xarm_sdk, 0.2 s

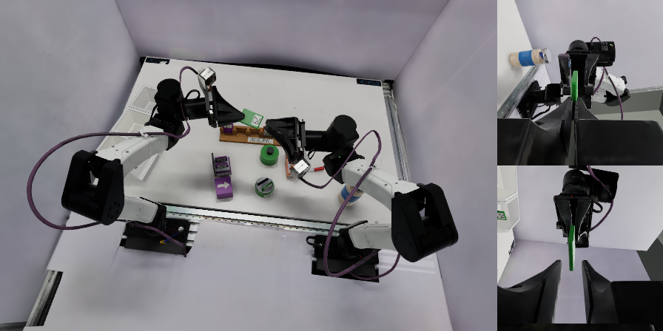R 242 -18 294, -10 99 3, -18 -5 98, 22. L 269 65 301, 26 -96 0, -17 -4 98, 5. Camera -198 5 891, 47 3 -88, 11 -99 2
right.set_servo_cartesian([241.5, -17.8, 294.4, 88.2, 10.4, -174.5])
right.set_gripper_position(220)
left.set_servo_cartesian([269.1, 65.3, 300.8, 89.8, -10.2, 15.4])
left.set_gripper_position(55)

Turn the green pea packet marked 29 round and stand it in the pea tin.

right.set_servo_cartesian([251.6, 6.6, 296.3, 88.4, 10.0, -175.1])
right.set_gripper_position(223)
left.set_gripper_position(0)
